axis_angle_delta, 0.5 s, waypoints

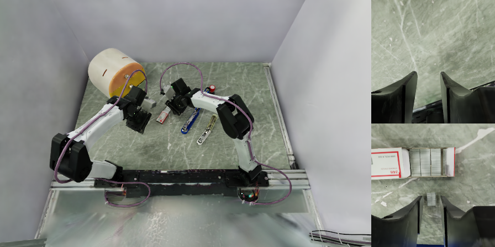R 369 35 24, 29 50 -82, 87 -50 1, 24. L 217 201 100, 21 -13 -97, -49 -87 1, 30. Camera -185 -7 936, 46 -1 -89, -1 -100 1

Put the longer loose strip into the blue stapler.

right position: 0.1 0.3 0.6; rotation: 0.62 0.35 0.70 0.5; gripper: 2.5
left position: 0.0 0.0 0.0
